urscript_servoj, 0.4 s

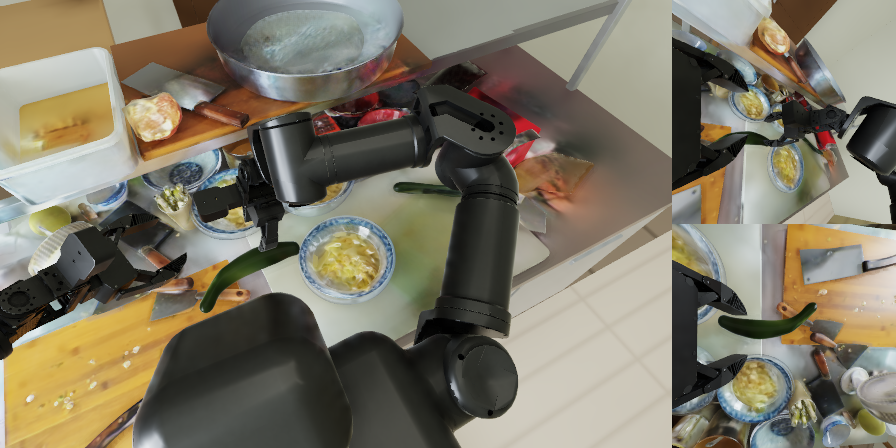R joints 67 -139 -83 -120 -55 68 43, 438 -79 141, 14 22 -97, 99 4 15, 68. L joints 45 104 66 -142 75 31 -11, 405 67 274, 47 -73 -49, -86 -26 -44, 73. Camera -20 -46 819, 50 -24 -83, -44 -90 0
servoj([1.1689, -2.4231, -1.4548, -2.0886, -0.9516, 1.1855, 0.7568]) # right
rq_move(71) # right
servoj([0.7780, 1.8195, 1.1450, -2.4738, 1.3148, 0.5463, -0.1941]) # left
rq_move(57) # left

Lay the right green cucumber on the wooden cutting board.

servoj([1.2062, -2.4801, -1.4122, -1.9486, -0.9596, 1.1515, 0.8596]) # right
rq_move(27) # right
servoj([0.7757, 1.8228, 1.1450, -2.4738, 1.3150, 0.5480, -0.1941]) # left
rq_move(56) # left
